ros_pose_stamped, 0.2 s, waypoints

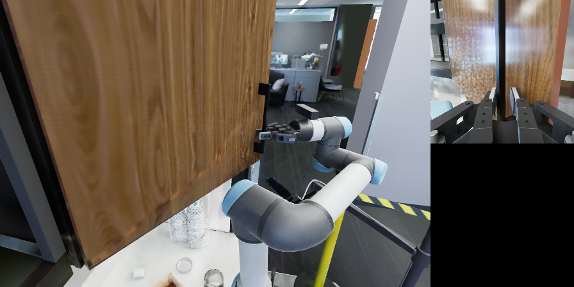R 154 -238 723, 87 50 0, 50 -87 -1, 20. Camera 88 483 1016, 27 -87 -42, -95 -30 0
pose: {position: {x: 0.1538, y: -0.2376, z: 0.7232}, orientation: {x: -0.682, y: -0.180, z: -0.684, w: 0.185}}
gripper: {position: 0.0199}

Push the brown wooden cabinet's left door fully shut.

pose: {position: {x: 0.1721, y: -0.2507, z: 0.7232}, orientation: {x: -0.681, y: -0.184, z: -0.683, w: 0.189}}
gripper: {position: 0.0201}
